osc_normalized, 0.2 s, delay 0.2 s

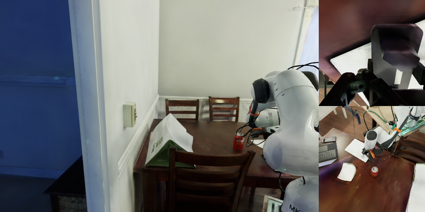R 694 77 47, 0 -23 -97, 100 2 -1, 61. Camera -563 112 611, 80 55 -23, 57 -82 2

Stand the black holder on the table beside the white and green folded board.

[-0.062, 0.107, -0.002, -0.005, 0.003, 0.061, 0.50]
